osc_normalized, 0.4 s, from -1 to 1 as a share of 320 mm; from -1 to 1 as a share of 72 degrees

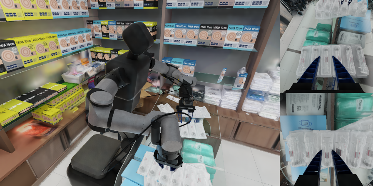R 341 -383 41, 1 21 -98, 100 -2 0, 30. L 386 -32 66, 15 -63 -76, -97 -23 0, 42. Camera 378 -844 693, -31 82 -48, 94 35 0

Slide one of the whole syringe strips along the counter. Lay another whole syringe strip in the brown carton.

[0.000, 0.000, 0.000, 0.000, 0.000, 0.000, 1.00, 0.006, 0.012, -0.081, 0.004, -0.005, 0.000, 0.17]
